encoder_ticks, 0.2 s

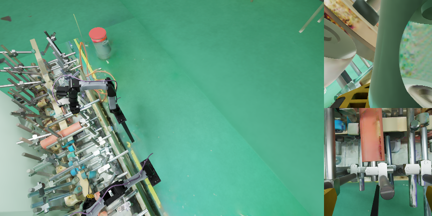R joints -14 78 97 -82 -7 -12, 279 -358 1197, 47 1 -88, 0 -100 -2, 93. L joints 6 141 106 -57 57 -39, 466 222 926, 8 -84 -54, 70 -34 63, 6. Camera 8 502 2270, -25 -41 -88, -85 53 0
1893,2932,3154,1112,1968,1915,93,2121,3650,3249,1402,2702,1599,6

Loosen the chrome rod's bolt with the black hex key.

1893,2932,3154,1112,1968,1915,93,2122,3653,3252,1397,2695,1599,0
